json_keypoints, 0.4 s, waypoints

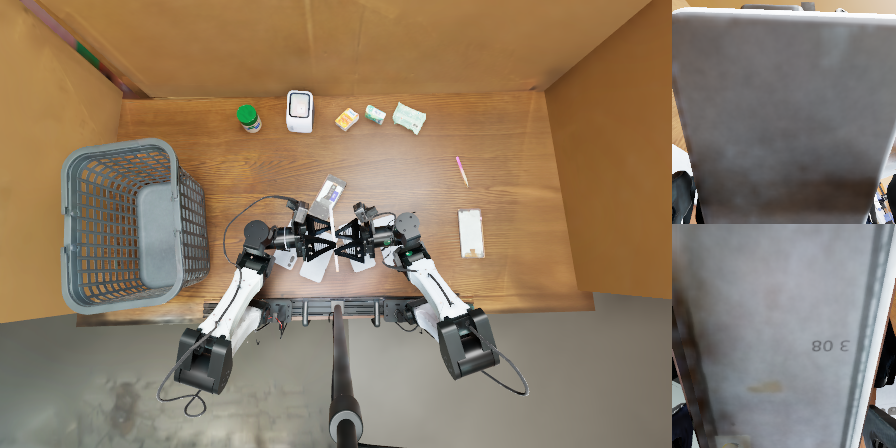R 207 -2 239, -12 99 -3, 60 5 -79, 81. L 225 21 257, 8 -100 -3, -61 -7 79, 93. Camera 141 1 1019, 15 0 -99, 0 -100 0
{"right": {"points": [221.3, -120.9, 242.2, 176.0, -4.6, 279.0, 237.1, 0.7, 198.6]}, "left": {"points": [215.3, 140.2, 260.3, 190.4, 16.6, 301.5, 258.8, 24.7, 211.9]}}

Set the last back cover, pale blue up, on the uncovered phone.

{"right": {"points": [221.0, -120.9, 242.5, 176.9, -4.4, 277.7, 235.6, 0.7, 200.6]}, "left": {"points": [215.5, 140.2, 261.2, 194.7, 17.1, 297.0, 254.8, 24.2, 218.2]}}
